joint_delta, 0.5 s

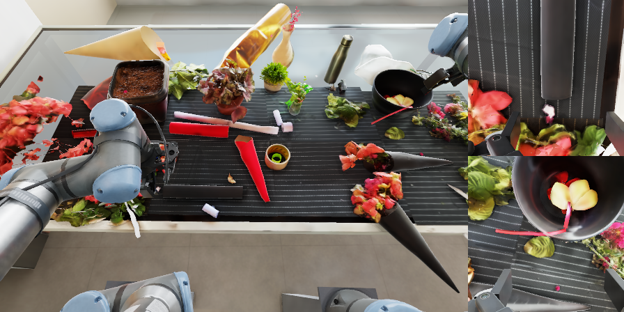R joints -104 -110 -83 -64 89 -31, 626 -608 239, 21 -8 -97, 25 -96 14, 88. L joints -76 -76 -135 -59 90 102, 353 258 103, -1 0 -100, -100 -1 1, 80. Camera 74 9 744, 50 2 -86, 3 -100 -1

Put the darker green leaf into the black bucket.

R500500500500500500499 L596541538423499596508
